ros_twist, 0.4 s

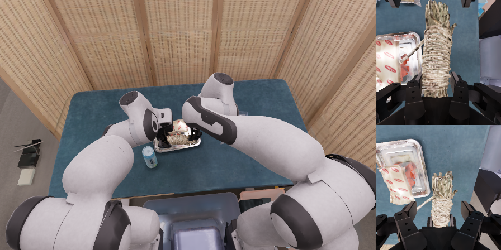R 378 16 276, -3 34 -94, -100 -8 0, 70. L 364 114 226, 3 -32 -95, -100 -7 0, 41. Camera -139 25 1130, 54 0 -84, -2 -100 -1

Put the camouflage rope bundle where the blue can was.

right_twist: {linear: {x: -0.001, y: 0.001, z: 0.000}, angular: {x: 0.00, y: 0.00, z: 0.00}}
right_gripper: {position: 0.070}
left_twist: {linear: {x: -0.001, y: -0.001, z: 0.001}, angular: {x: 0.00, y: 0.00, z: -0.01}}
left_gripper: {position: 0.001}
